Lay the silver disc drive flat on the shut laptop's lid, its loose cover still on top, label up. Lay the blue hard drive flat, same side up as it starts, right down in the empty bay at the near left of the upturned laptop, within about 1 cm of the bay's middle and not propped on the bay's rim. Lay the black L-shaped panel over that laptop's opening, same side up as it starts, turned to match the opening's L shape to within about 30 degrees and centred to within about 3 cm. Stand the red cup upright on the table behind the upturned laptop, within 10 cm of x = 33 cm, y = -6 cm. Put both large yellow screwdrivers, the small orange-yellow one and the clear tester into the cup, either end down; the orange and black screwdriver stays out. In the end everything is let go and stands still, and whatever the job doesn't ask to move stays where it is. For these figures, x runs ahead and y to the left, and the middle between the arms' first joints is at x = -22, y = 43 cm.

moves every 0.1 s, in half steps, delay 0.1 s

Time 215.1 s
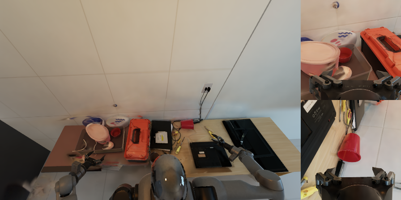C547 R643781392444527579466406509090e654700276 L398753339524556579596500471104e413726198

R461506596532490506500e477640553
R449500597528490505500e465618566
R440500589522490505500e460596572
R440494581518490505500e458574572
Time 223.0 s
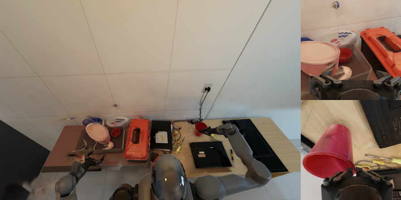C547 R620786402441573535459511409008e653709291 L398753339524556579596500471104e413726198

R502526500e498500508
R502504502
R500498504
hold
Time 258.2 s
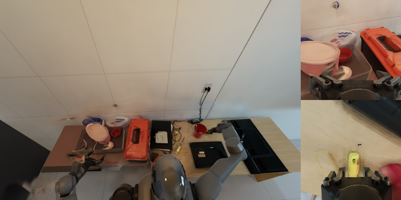C547 R654817419477590537417501445040e637703325 L398753339524556579596500471104e413726198

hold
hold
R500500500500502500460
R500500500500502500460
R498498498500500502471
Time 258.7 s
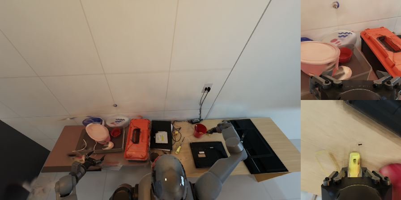C547 R654818419478590537416502445024e637703325 L398753339524556579596500471104e413726198

R500498498500500500477
R502500500500502500477
R500500500500500500477
R498488500
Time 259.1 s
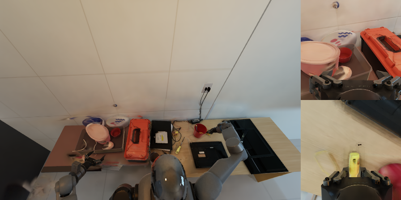C547 R654817419477590537416501446024e637703324 L398753339524556579596500471104e413726198

R500476500
R500468502
R498478500
R498478500
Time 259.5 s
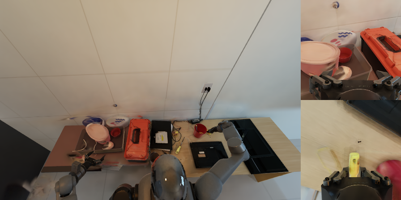C547 R655812420477590537416502445024e638700323 L398753339524556579596500471104e413726198

R498476498498498498490
R500470500498496498490
R496470500
R500470500500496498490
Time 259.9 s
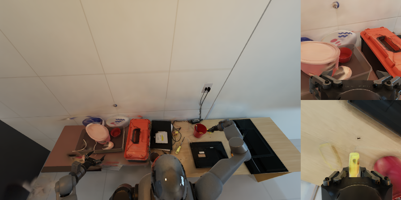C547 R654807419478591536417502444024e639697322 L398753339524556579596500471104e413726198

R498470498
R498470500498496498490
R498478498
R498476502500494496490
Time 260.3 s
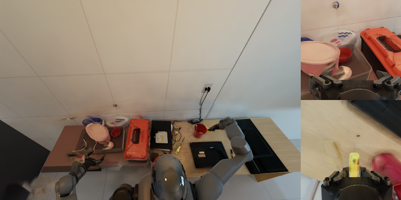C547 R654802419478591534419502442024e639694321 L398753339524556579596500471104e413726198

R498472500498492496490
R498470500498492496490
R500470502498492494490
R498468502498490496490
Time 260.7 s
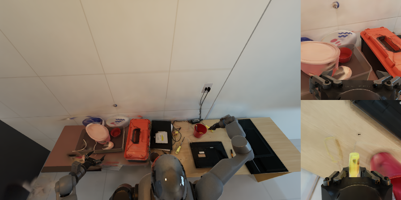C547 R655796419479593532422504437024e639691321 L398753339524556579596500471104e413726198

R494470502498490496490
R500470504498492494490
R500470502498490494490
R498470502498488492490
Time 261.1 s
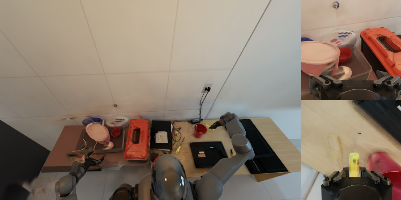C547 R654790419480594528427505431024e637687322 L398753339524556579596500471104e413726198

R500468502498488492490
R496468502498486492490
R498472502498488492490
R500470502495488490490
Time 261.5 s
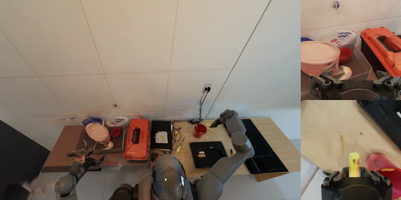C547 R654785418483596524434507425024e636684323 L398753339524556579596500471104e413726198

R498470500495484488490
R498466504497482488490
R498474500497486490490
R496474500495486490490
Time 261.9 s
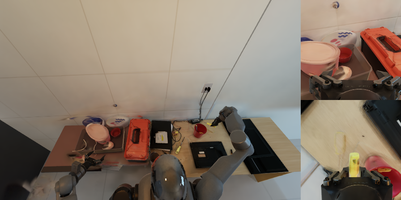C547 R655779418488597520443510418024e633680325 L398753339524556579596500471104e413726198

R494472500495482486490
R496468504497480484490
R494480502498488492490
R496484498495488490490
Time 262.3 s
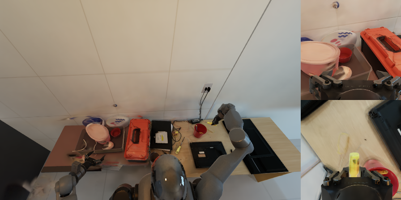C547 R654773419494599516454512412024e631675326 L398753339524556579596500471104e413726198

R500478498495482484490
R492472502497480484490
R492474500495480482490
R494474498495478480490
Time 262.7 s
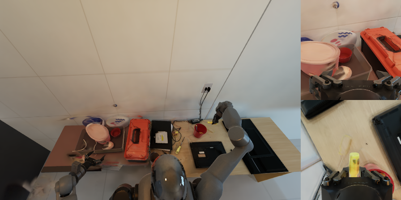C547 R654769418505599512467513407024e628671327 L398753339524556579596500471104e413726198

R492480500495482486490
R492480500495482482490
R498478496495478474490
R488472501495476472490
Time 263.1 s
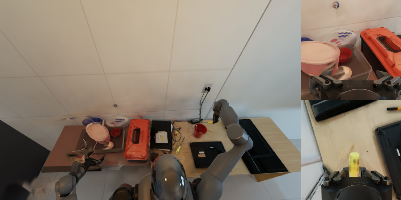C547 R654764418518598511483514402024e624665327 L398753339524556579596500471104e413726198

R490474499495476472490e464456504
R490478499494476470490
R494476496494476470490
R490480497492478470490
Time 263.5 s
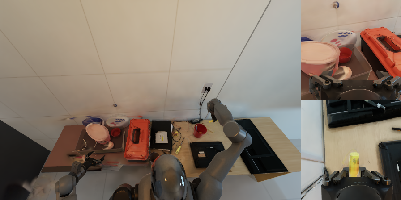C547 R653758418536592512503512401024e616657328 L398753339524556579596500471104e413726198

R492482496494480468490
R490484497494480468490e435458515
R492484494494482468490e423460518
R496480494494484464490
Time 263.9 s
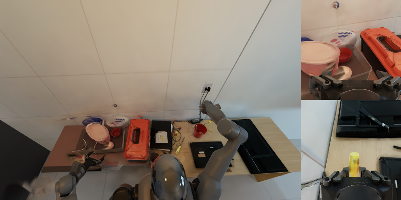C547 R652754419555582515518506402024e607651330 L398753339524556579596500471104e413726198

R496484494492484466490
R494494494495490482490
R496502496498496494490e478494505
R504500498e486496503
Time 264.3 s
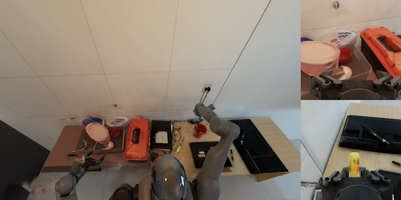C547 R651752418565574517525500403024e598647332 L398753339524556579596500471104e413726198

hold
hold
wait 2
R480546503e495520518
R440646499498498502490e485566559
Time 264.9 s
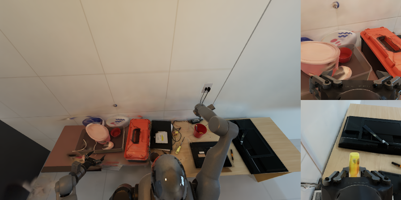C547 R650754419566573517525500403024e596651336 L398753339524556579596500471104e413726198

R407728479494494502490e474608585
R420702460490494501490e477598569
R463596472492498500490e490548531
R492516498
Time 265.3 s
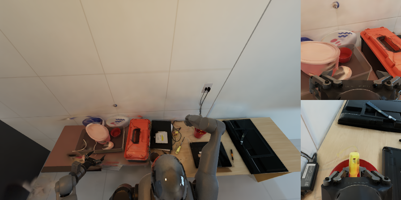C547 R636789414565575516528496404024e593664346 L398753339524556579596500471104e413726198

R500494506
R500496504
hold
hold
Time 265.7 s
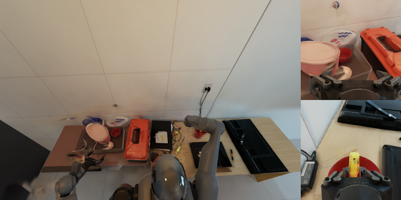C547 R636788415565574516528497404024e593665346 L398753339524556579596500471104e413726198

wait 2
R496488498502500500517
R492478498502500500517
R488474497500500500515
R490484495498500500505e478480497
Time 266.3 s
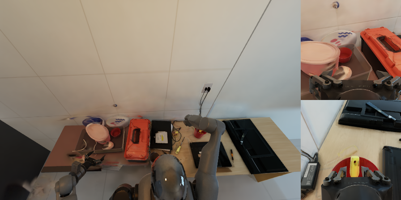C547 R635784415565574517527498404040e592661345 L398753339524556579596500471104e413726198

R492484492496488504500e487470487
R494478492494478506500
R495476486492478506500
R491480484492480506500
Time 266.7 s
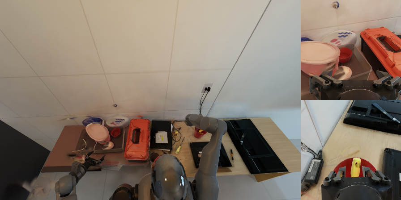C547 R633780415560577522539496408040e591655341 L398753339524556579596500471104e413726198

R487482485494480506500
R487482485494480508500e496460470
R491490484494486506500e489472481
R491486486496488504500
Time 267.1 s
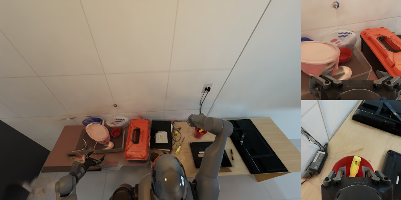C547 R631776413553580526550495414040e593648335 L398753339524556579596500471104e413726198

R485486485494482506500
R485482483494480506500
R489488485496486506500
R485490485496486506500e493476478
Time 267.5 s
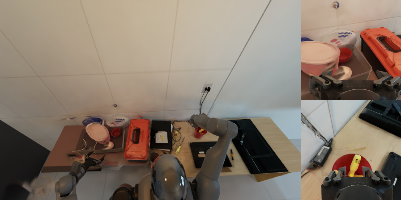C547 R628772411546584530561495421040e593642329 L398753339524556579596500471104e413726198

R483486483494484508500e489474477
R483482481494482506500
R487484485496484506500
R491496488496492504500
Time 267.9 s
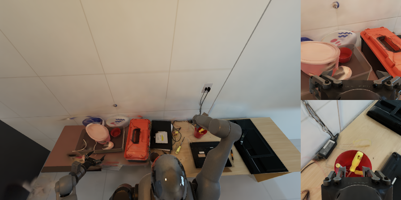C547 R624769409537587533571496429040e593638325 L398753339524556579596500471104e413726198

R500502494
R502506496
R502504496
R500504496
R500504498
R500504498
hold
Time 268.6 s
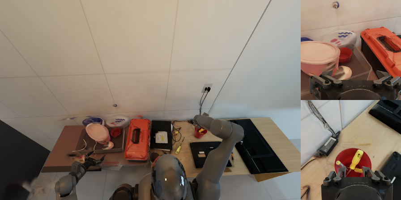C547 R624769408537587532571496430040e593638325 L398753339524556579596500471104e413726198

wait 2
R424558472495494510500e485512521
R264678386476480531500e451544567
R300652390475480525500e457538558
R282662315465478526500e449554567
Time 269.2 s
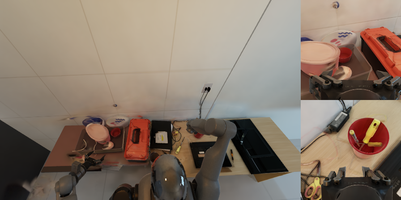C547 R594792393521595525578499438040e588643332 L398753339524556579596500471104e413726198

R362594383481490517500e466536542
R370588352473486515500e466538540
R447534439490496506500e485516517
R472518461494496504500
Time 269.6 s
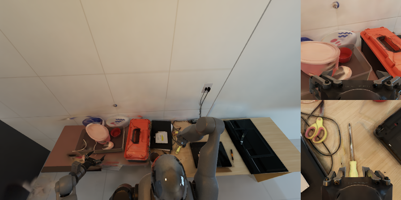C547 R569808371509599513582500443040e582649339 L398753339524556579596500471104e413726198

hold
hold
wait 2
R500518504e497516512
R502552506e494544532
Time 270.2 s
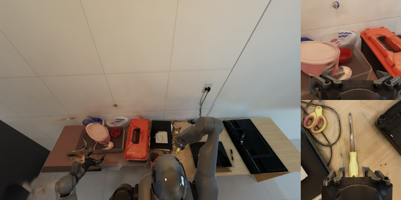C547 R569809371509599514582501443040e582651341 L398753339524556579596500471104e413726198

R504562504e494554538
R504534502e497532520
R500508504
R500500506
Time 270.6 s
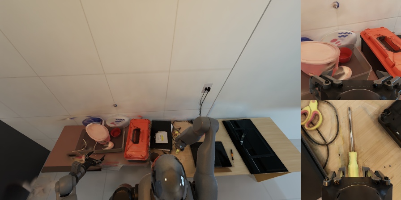C547 R570817371509599514582501443040e581657345 L398753339524556579596500471104e413726198

R500500504
hold
hold
hold
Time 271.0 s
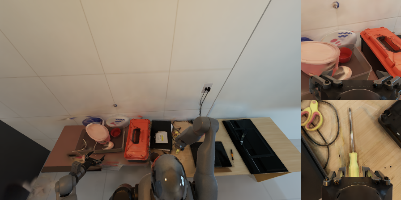C547 R570817372509599514582501443040e581657345 L398753339524556579596500471104e413726198

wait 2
R500500500500498500460
R500500500500498500460
R500500500500500500472
R500500500500500500476
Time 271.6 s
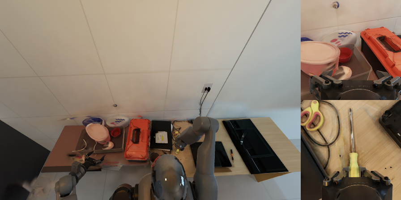C547 R570817372509599514582501443024e581657345 L398753339524556579596500471104e413726198

R500500500500500500476
R500500500500500500476
R500488500
R500476500
R500470500
R500478498e521486487
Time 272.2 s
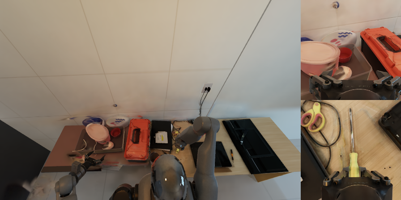C547 R570813372509599514582501443024e582654343 L398753339524556579596500471104e413726198

R500478496500508502490e531488484
R498474498502516504490
R498468500504516506490
R498472498504520508490
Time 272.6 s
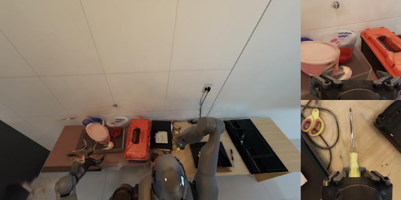C547 R570808372508599515577503437024e587651340 L398753339524556579596500471104e413726198

R498474498506526508490
R496478498506526510490
R496480498505524512490e551498477
R498488498502514506490e537502486
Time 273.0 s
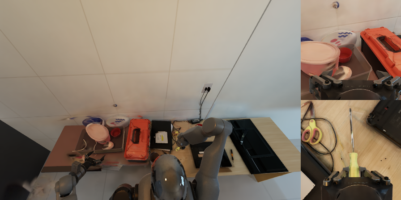C547 R570804371505598518563511423024e593649336 L398753339524556579596500471104e413726198

R498494498
R496498498
hold
hold
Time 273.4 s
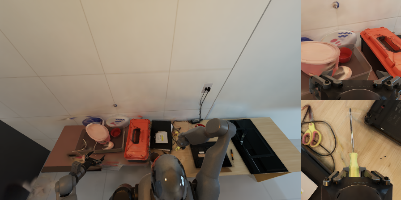C547 R570804371505598518562511422024e598649334 L398753339524556579596500471104e413726198

hold
R496496506502504504490e510500495
R487482525509514514490e527496485
R477462555515530527490e550494467
R474436585524544539490e574494452
R480408615532554548490e591500435
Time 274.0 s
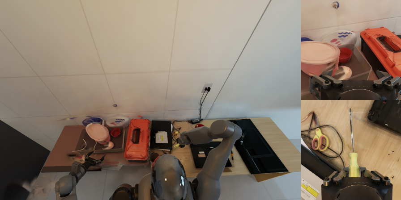C547 R565797381491596528541529414024e607649328 L398753339524556579596500471104e413726198

R497382632537564556490e600508423
R521360641541570560490e606520413
R553346639541574562490e605536407
R584342626539578564490e601550405
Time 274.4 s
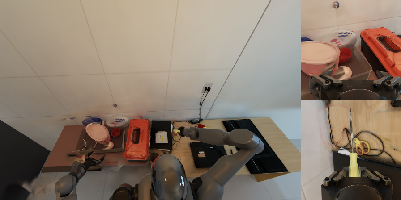C547 R568771407476575562477557421024e627654311 L398753339524556579596500471104e413726198

R610348607535578562490e591562407
R624368578529572561490e578570414
R627394554525566557490e566574423
R620424530519558549490e551574435
